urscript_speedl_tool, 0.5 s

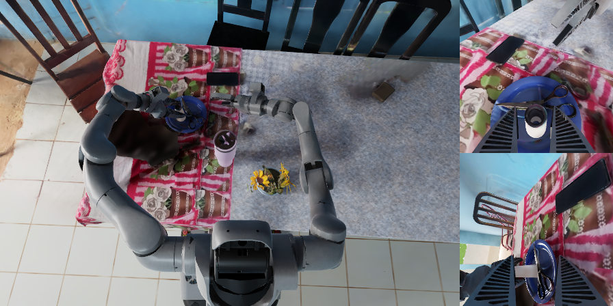R -29 1202 713, -79 47 40, 52 86 2, 75. L -211 1247 686, 58 76 28, 44 0 -90, 61. Camera 1328, 1 94 35, 100 -1 0

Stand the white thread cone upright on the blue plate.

speedl(in_tool([0.000, 0.000, 0.000, 0.00, 0.00, 0.00]), a=5) # right
rq_move(93) # right
speedl(in_tool([0.022, 0.000, -0.153, 0.00, 0.00, 0.00]), a=5) # left
rq_move(124) # left
